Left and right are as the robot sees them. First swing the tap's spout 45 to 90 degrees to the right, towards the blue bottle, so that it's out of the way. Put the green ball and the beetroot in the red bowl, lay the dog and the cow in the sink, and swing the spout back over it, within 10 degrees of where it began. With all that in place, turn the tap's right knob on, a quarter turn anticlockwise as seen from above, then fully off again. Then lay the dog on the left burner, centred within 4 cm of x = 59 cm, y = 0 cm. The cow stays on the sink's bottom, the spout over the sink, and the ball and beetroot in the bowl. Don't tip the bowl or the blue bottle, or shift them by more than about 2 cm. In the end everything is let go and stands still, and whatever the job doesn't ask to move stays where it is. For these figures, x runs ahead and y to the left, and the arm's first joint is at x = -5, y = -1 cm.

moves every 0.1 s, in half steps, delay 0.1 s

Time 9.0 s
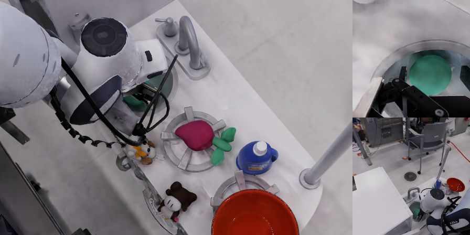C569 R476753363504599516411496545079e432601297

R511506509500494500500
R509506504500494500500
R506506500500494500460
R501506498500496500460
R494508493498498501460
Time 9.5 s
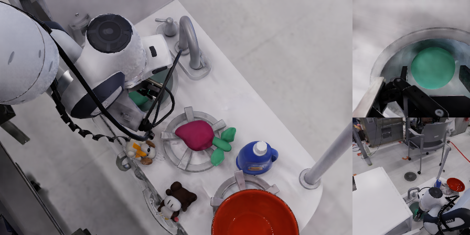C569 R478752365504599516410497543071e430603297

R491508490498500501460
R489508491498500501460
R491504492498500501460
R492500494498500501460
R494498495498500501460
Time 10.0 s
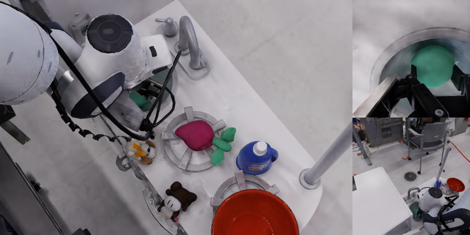C569 R478753364504599516410497542051e430603297

R494466493
R495434491
R495418489
R497406490
R500416494
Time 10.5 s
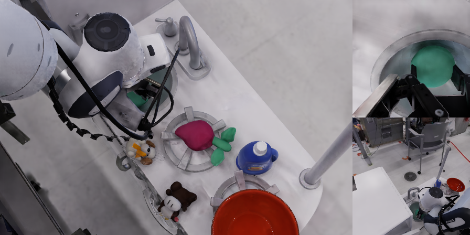C569 R477750364504599515409497542051e431598299

R500430494
R498446494
R498458494
R501464498
R504464501
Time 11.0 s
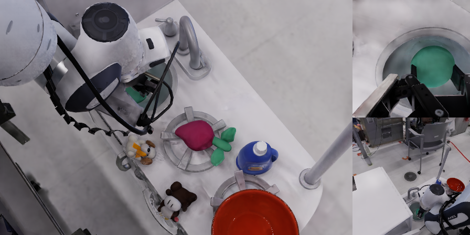C569 R477745363504599514409497541051e433591300

R502468499
R496478495
R488490489
R486502487
R487508491
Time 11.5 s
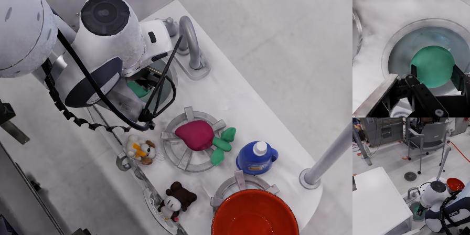C569 R478740363504599515409498542051e434587301

R493510498
R499506502
R502504506
R504504507
R504504507
R504504507
R504504507
R504504505
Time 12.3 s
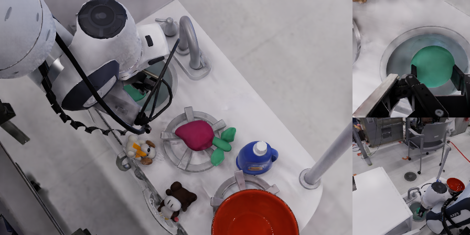C569 R477740362504599515410497543051e434586301

R503504503
R501506502
R500506500
R500506500
hold
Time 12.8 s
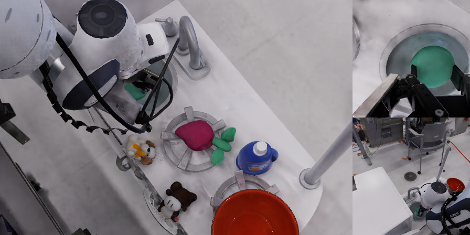C569 R477741363504599515409497542050e434587301

hold
hold
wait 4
R501440489
R502382479496500499490
R517334445491502498490
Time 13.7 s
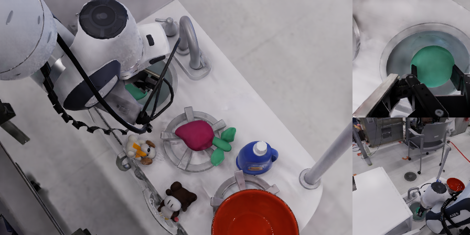C569 R478738363505599516410498543050e435582300

R528300409485502500490
R551328352481502499490
R563368309477500500490
R571420288478500502490
R576456290478498502490
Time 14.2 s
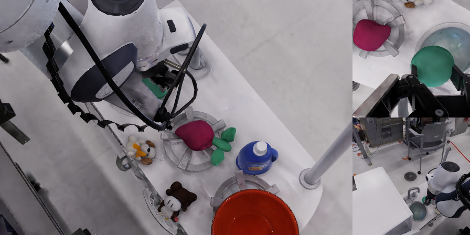C569 R491715349508599510411503545050e440561297

R581468314480496502490
R588468337482496501490
R596462357482496501490
R606460369482496501490
R619462378481494499490
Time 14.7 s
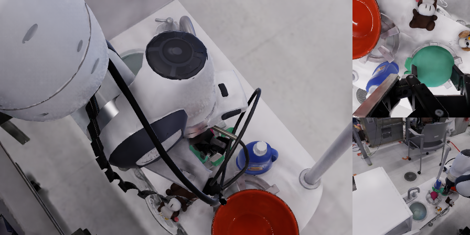C569 R511711314508600497411508545050e449555283

R629466383483494499490
R629484392483494499490
R629504400485496498490
R594554431487496500490
R562598461489494499490
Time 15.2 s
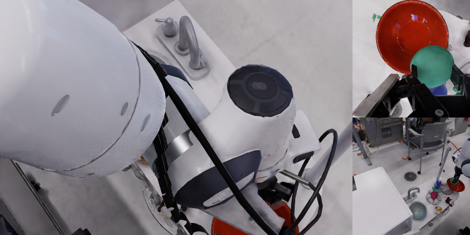C569 R534707293509599487412514545050e453560275

R533624486496494499490
R520632498498492499490
R516592504499494498490
R516550506
R519516507
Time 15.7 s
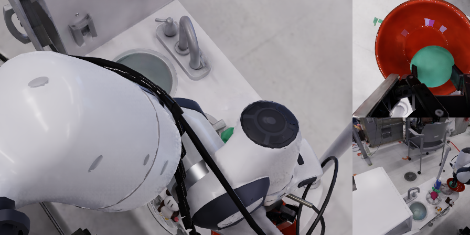C569 R535726290508599485411514544050e455576273

R519496507
R514490504500496500520
R509492502500496500520
R504494501501496502520
R504496499501496502514
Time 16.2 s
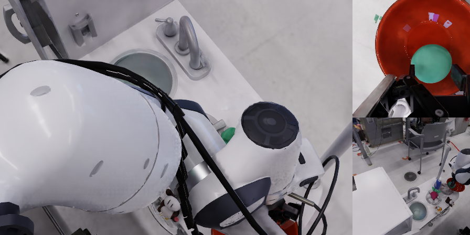C569 R537726291510599486411515543065e454579273

R502496499501496502505
hold
hold
hold
hold
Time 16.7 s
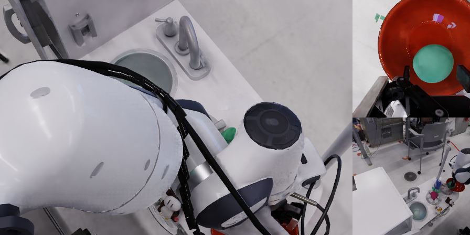C569 R538726291510599486410515542070e455579273

hold
R490458515502514499500
R480418531502524499500
R456422565506560500500
R431436591508590500500
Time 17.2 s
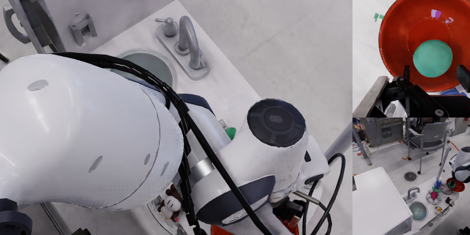C569 R538721295509599488415514551070e453577276

R408478612511616501505
R397514618511632501505
R403530610510634499500
R414532598508630498500
R428528590505624496500
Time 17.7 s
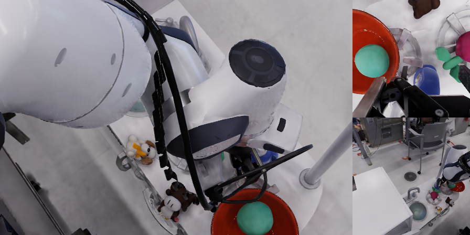C569 R521720320499600496473504596075e448572287

R437526585505620496500
R456520565505596494500
R472516546502572493500
R494512516500546492500
R507508494498528492500
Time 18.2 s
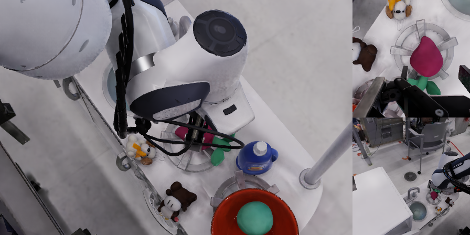C569 R510723334497600501525500597075e442574295

R514506483496516493500
R514504483496510493500
R511504486496508495500
R509506489496508495500
R508506491496508495500
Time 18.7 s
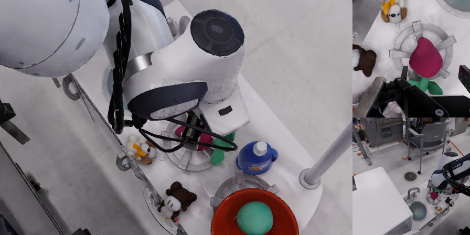C569 R511723334497600501531500595075e441574296

R508506491496506495500
R505504494
hold
hold
hold
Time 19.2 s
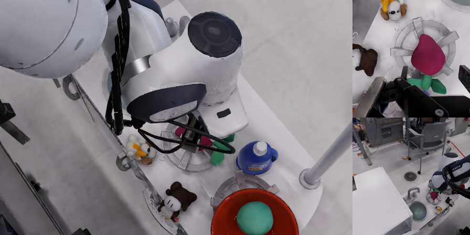C569 R512724333499600500534500594075e441575296

hold
hold
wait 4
R498536501
R496574501
R496596501
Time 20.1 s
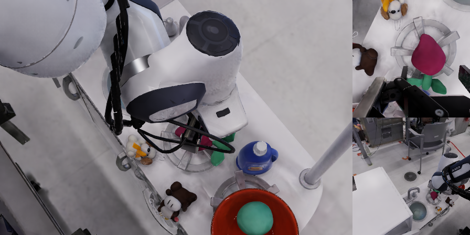C569 R511726332500600499534501594075e440578296

R499604504
R506576507
R513542509
R515516510
R515502510
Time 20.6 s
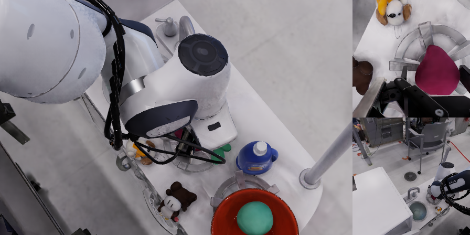C569 R510738332500600498533501594075e439589295

R510498507502500501460
R506500505502500501460
R502504501501500504460
R502504501501500504460
R501504502501500502460
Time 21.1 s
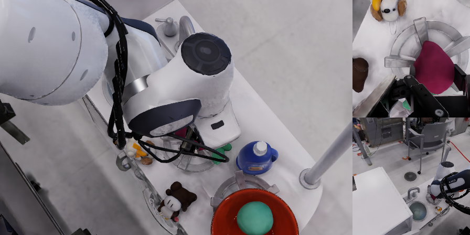C569 R511738333500600499534501594055e440590294

R501504502502500501460
R497504503502500501460
R497502503
R497500503
R496500501
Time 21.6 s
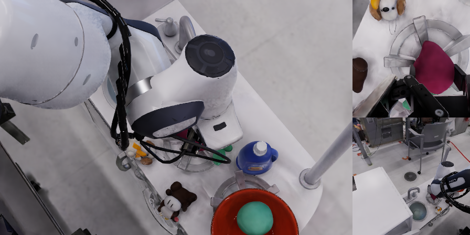C569 R512738333500600500534500594055e440590293

hold
R496472501
R498444501
R498444501
R495448497
R492462494
R488474489
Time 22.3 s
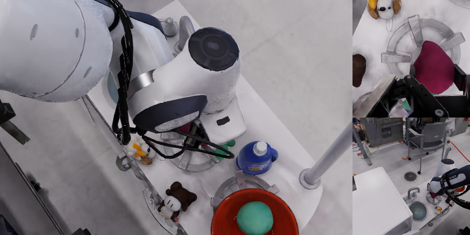C569 R513734334500600501534499594055e441587294

R488480489
R490482488
R490484488
R486492487
R483502486
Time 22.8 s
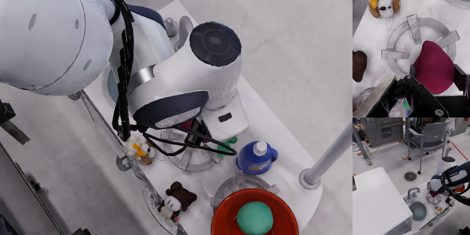C569 R513730334500600501533499594055e441583294

R486508487
R491510492
R497508497
R502504501
R505502503
